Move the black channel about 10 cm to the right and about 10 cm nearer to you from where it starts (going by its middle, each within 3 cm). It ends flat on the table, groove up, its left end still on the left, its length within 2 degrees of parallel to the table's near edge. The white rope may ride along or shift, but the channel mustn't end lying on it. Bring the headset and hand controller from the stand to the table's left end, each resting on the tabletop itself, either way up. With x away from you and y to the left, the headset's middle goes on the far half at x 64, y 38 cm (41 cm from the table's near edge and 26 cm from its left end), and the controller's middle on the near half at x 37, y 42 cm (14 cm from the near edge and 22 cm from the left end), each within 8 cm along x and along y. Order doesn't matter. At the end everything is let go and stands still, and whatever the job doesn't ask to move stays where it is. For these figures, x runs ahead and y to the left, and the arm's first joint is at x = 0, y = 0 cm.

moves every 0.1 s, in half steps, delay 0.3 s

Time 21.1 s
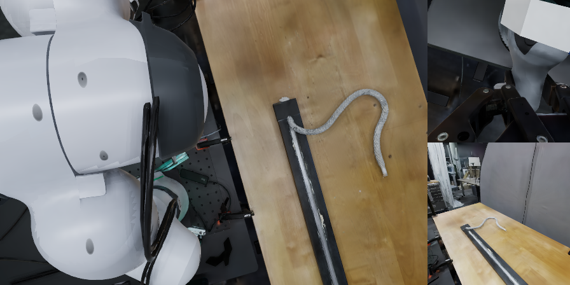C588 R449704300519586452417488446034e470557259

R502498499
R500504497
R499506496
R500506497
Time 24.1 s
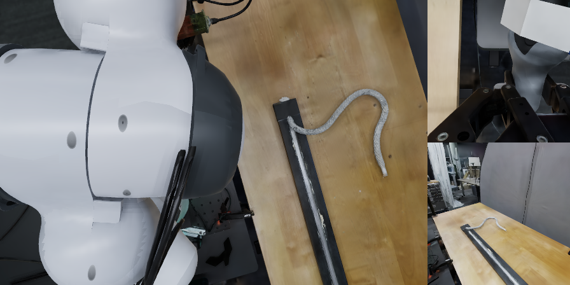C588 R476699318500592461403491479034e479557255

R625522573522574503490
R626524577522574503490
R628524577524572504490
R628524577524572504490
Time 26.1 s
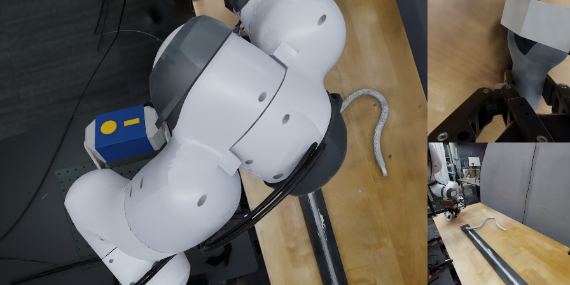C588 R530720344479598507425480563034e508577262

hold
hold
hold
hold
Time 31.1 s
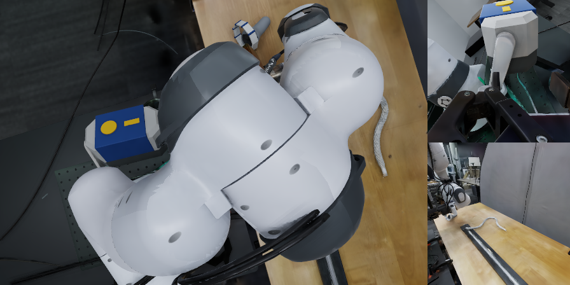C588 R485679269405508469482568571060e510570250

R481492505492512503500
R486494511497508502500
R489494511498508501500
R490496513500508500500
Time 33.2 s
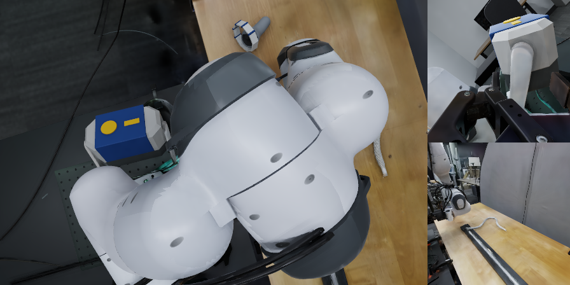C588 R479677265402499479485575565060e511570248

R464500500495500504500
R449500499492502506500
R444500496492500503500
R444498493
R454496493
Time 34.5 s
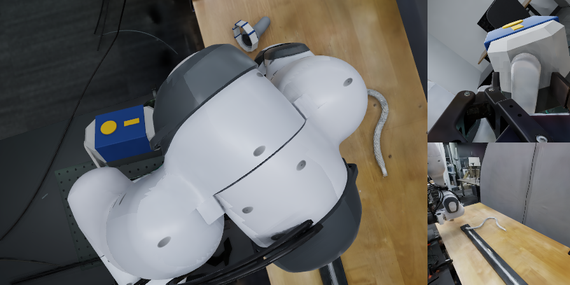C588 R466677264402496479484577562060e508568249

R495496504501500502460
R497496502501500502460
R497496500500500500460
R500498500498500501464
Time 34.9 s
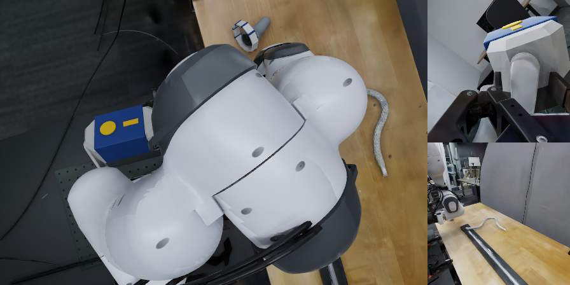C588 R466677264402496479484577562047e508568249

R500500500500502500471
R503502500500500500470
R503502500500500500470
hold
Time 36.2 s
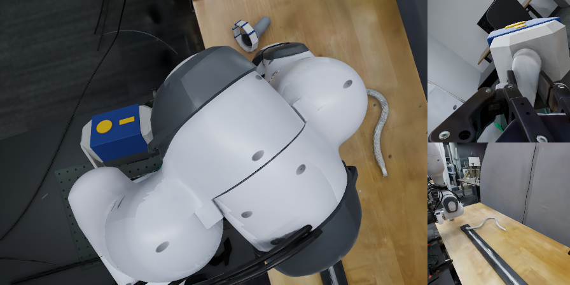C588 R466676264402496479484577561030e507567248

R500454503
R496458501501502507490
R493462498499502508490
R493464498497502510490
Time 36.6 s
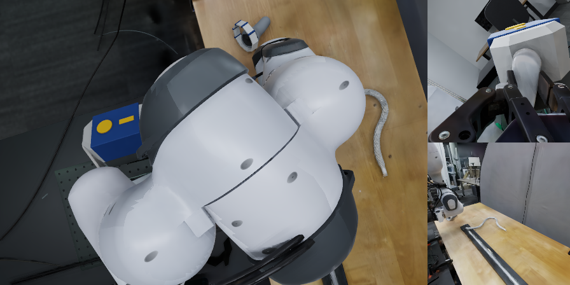C588 R466675265402500478486577562030e506565247

R492464499499502511490
R492466499499502511490
R493468498497502510490
R496474498499502506490
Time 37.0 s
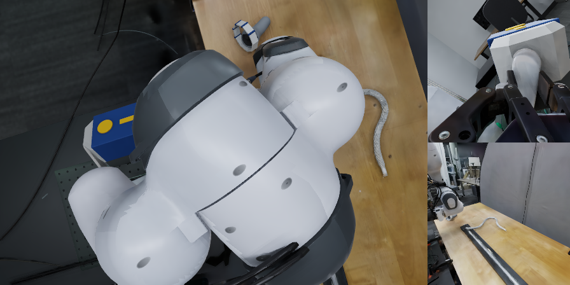C588 R466674265402500478486577562030e505564247

R499484498
R500492500
hold
hold
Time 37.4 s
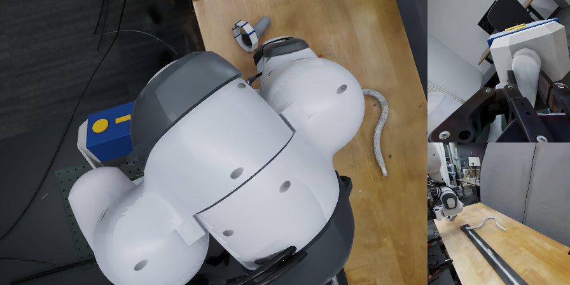C588 R465670265402496479484577562030e504563246

hold
hold
R510504510500504500490
R520504520500508500490
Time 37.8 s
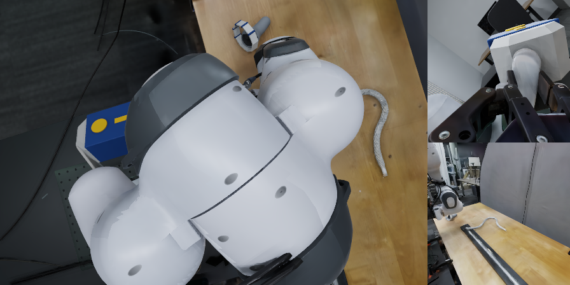C588 R465669265402496479484577562030e504563245

R551504546500520500490
R578504571503528500490
R613504590504540499490
R636506600506548501490
R656510594505556504490
R669514587505558504490
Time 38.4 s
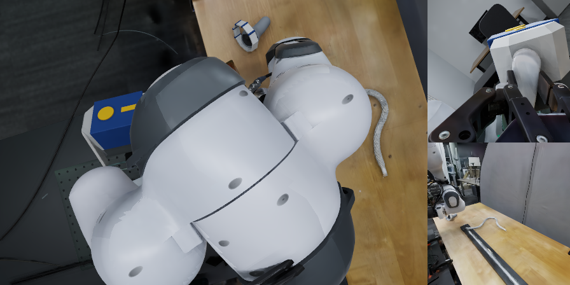C588 R473669273400498492494576565030e506563244

R678516577506562505490
R682518571506562505490
R684518570508562504490
R682518569508562504490
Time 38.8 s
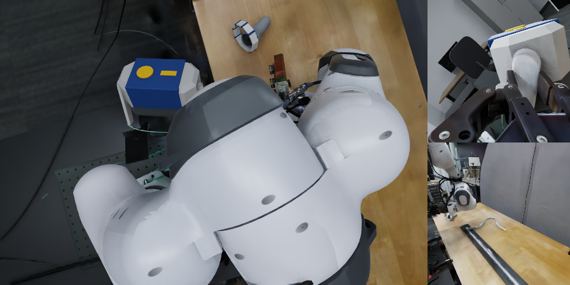C588 R495668287403500523516573566030e512566239

R681518570507562502490
R681520570507560502490
R681524570506560501490
R682528571504562499490
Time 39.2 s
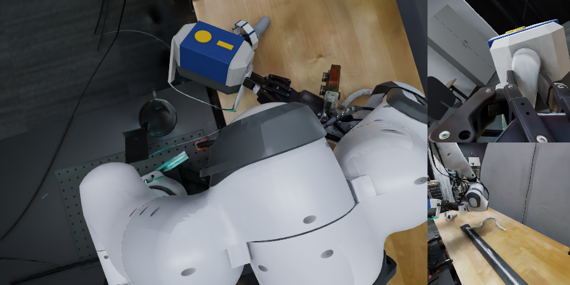C588 R522667297417498556538570560030e519571234

R682532571504562499490
R682532571504562499490
R674542568503558500490
R666550566503554500490
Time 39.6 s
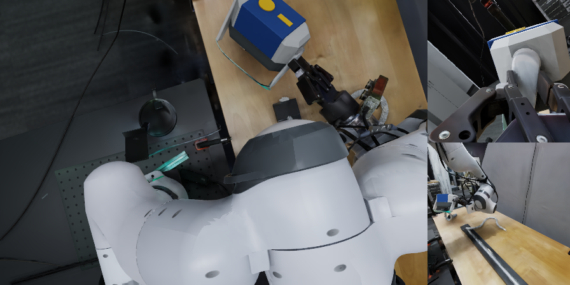C588 R549666306440495580557568547030e523575231

R651570560503544500490
R639586555501536502490
R622610547501526502490
R613628544501520502490
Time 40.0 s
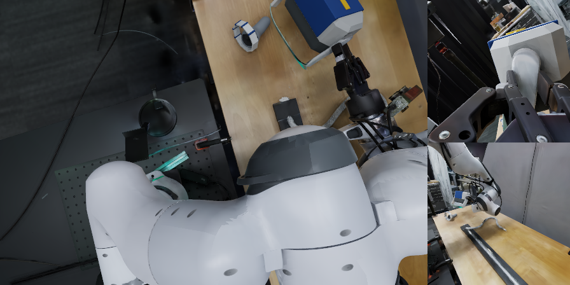C588 R574668314467493594569566530030e527580230

R602642537501514502490
R595648535501510502490
R573642529501506502490
R555632525
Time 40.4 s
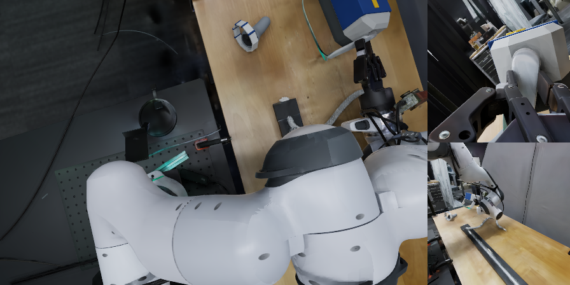C588 R589680319479492597572566521030e533592232

R536610523
R525592519
R518570517
R514554515
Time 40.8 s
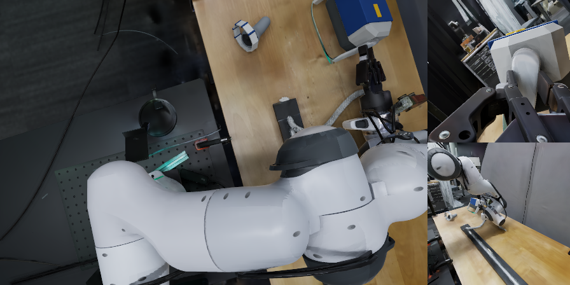C588 R597696321481491598573566520030e539607233

R510540513
R507532512
R504530512
R504530512
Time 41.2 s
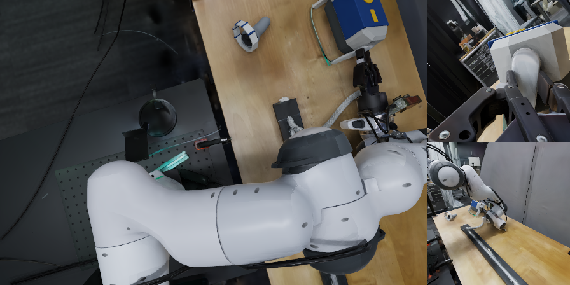C588 R598702321481491598573565520029e540614233

R503530510
R502530509
R499524506
R500518503
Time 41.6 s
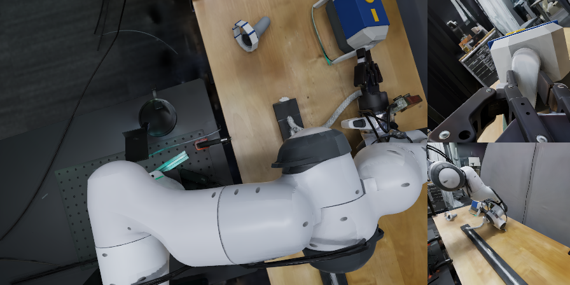C588 R599702322481491598573566520029e540615233

R494518502
R493518501
R490518500
R490518500497500500526
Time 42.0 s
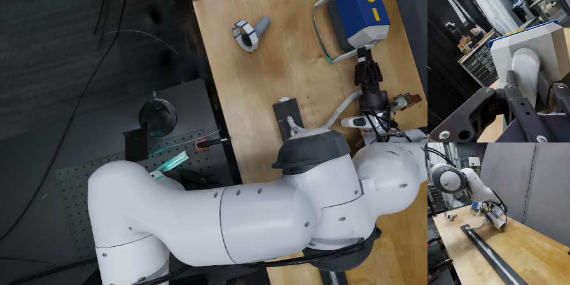C588 R600703323482491598573566520029e541617233

R490518500497500500526
R492518499497500500526
R492514499498500501517
R492512499500500500508
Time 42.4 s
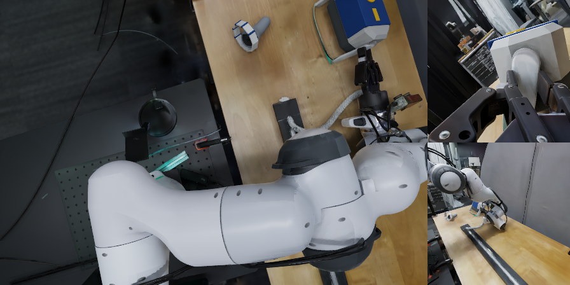C588 R600703323482491598573566520038e541617233

R493510498
R494508499
R494508499
R494508499
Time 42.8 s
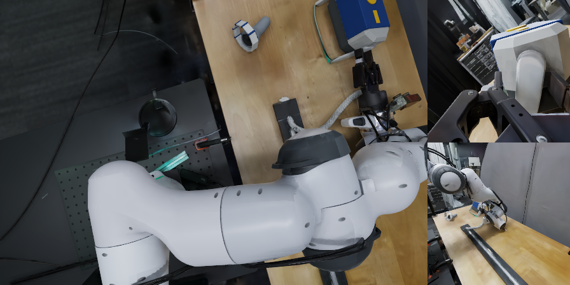C588 R600704323481492598573566519056e541617233

R494508499
R494506499
R494506499
R498506484
R500504470
R506486439500500500533
R513468406501500502533
R521436377501502502529
R533410353500504500520
R534402367496504498511
R527402398492502496500
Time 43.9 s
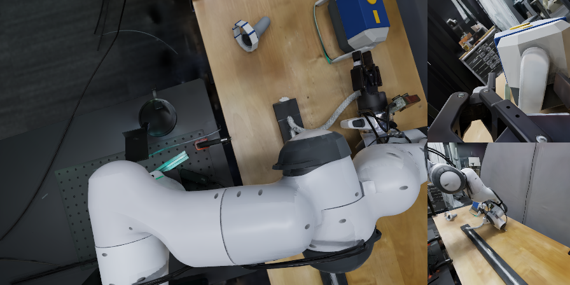C588 R599703319480490597572566521077e541616230

R514410446491498495500
R505424481489496496500
R500436497489494496500
R500444497489494496500
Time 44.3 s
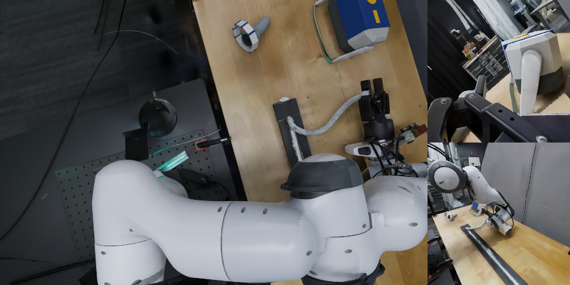C588 R603698301484487598572567521088e542613222

R504448495489496496500
R505446491489496496500
R511446491489498496500
R515446493491498495500
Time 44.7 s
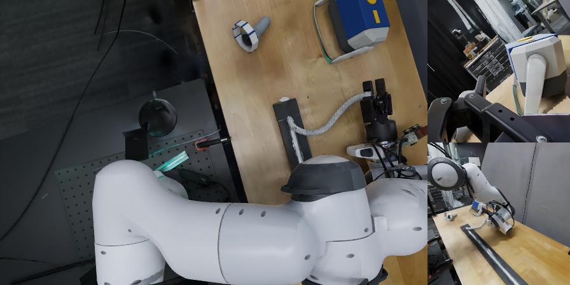C588 R602696302483487598571567521088e541611222

R519452498495500494500
R517462502495500494500
R512478503
R505494504
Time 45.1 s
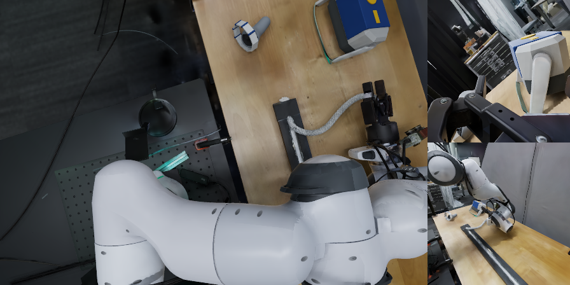C588 R602692300481490598571567520088e540607222

R502504503
R501508502
R503508500
R504506499
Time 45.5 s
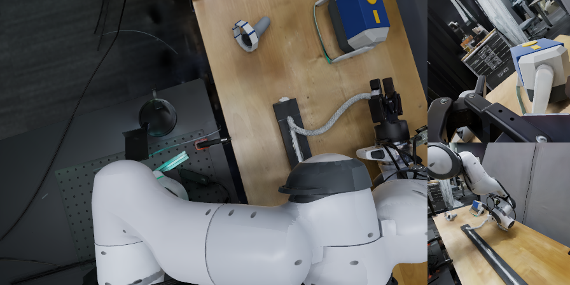C588 R603689301481493598572566519088e539603223

R504504499
R506504501
R507504499
R507502499
R507500499
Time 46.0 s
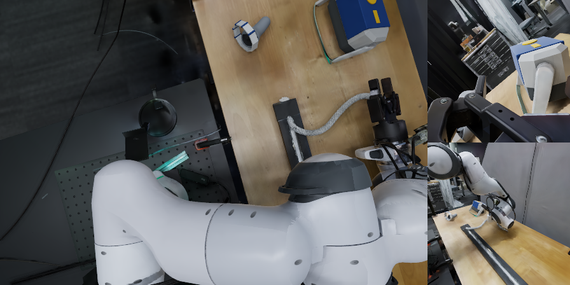C588 R603689301481493598572567519088e539603223

R506498501
R504496499
R502496499
R500496500
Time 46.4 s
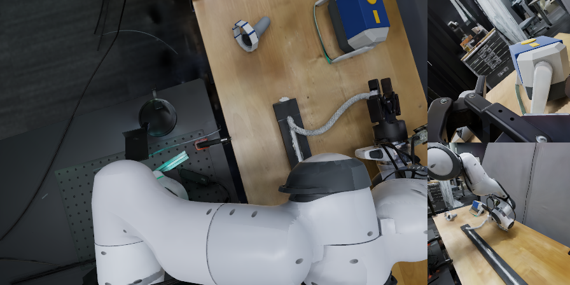C588 R603690301481493598572567519088e540604223

R498496501
R498496501
R498496501
R498496501
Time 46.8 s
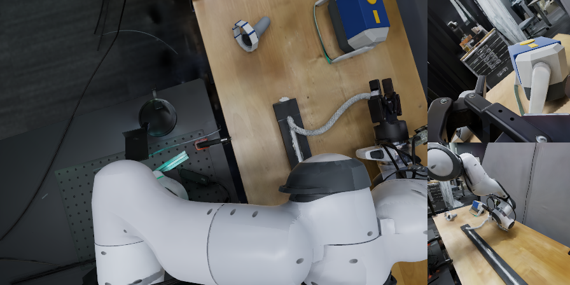C588 R604690301481493598572566518088e540604223

hold
hold
hold
hold
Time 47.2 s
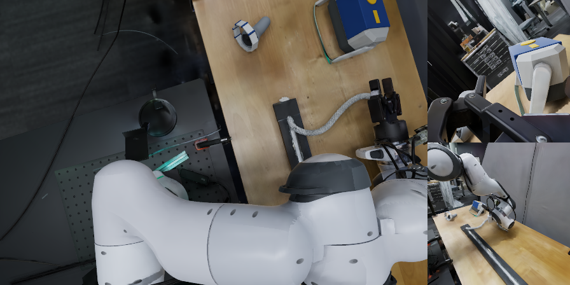C588 R603690301481492598572566519088e540604222

hold
hold
hold
hold
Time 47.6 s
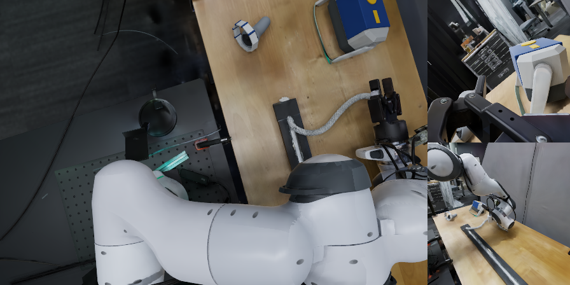C588 R603690301481492598572566519088e540604222

hold
hold
hold
hold
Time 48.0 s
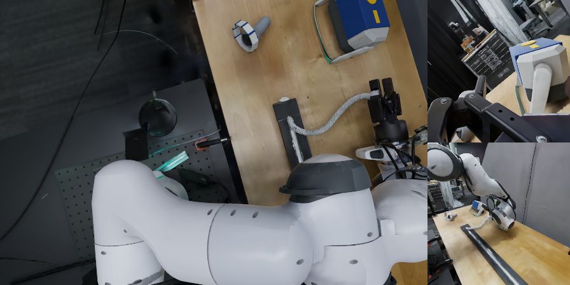C588 R603690301481492598572566519088e540604222

done
